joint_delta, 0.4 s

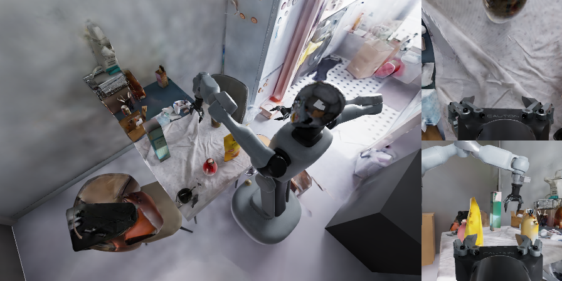R joints -147 21 79 113 72 37 -59, 276 -228 199, 41 91 0, 91 -41 0, 79. L joints 115 80 -64 -62 -45 28 77, 598 205 199, 0 29 -96, -100 2 1, 94. Camera -98 659 1201, 41 -35 -84, -65 -76 0

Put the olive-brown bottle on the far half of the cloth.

R500500500500500500500501 L478467349542329458512501
